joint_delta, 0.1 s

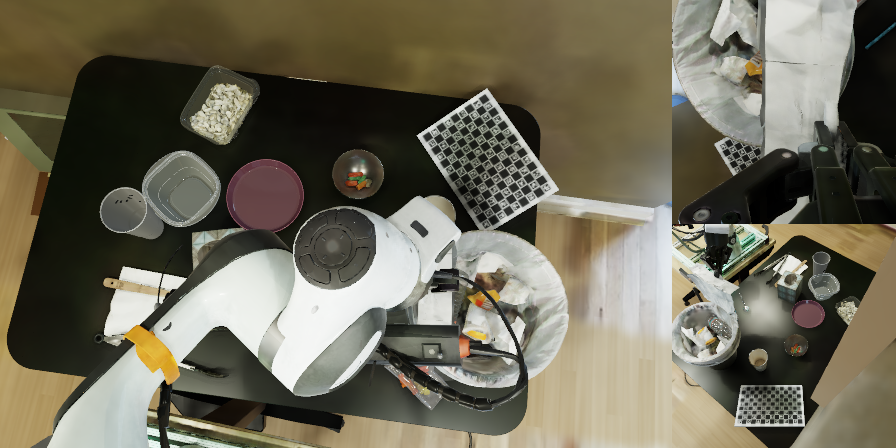R joints -50 -15 17 -125 -12 125 -38, 432 -331 468, 8 -34 -94, -16 92 -35, 9. Camera 340 -230 1188, 21 5 -98, 20 -98 0

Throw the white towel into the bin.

R487522479548502474444492
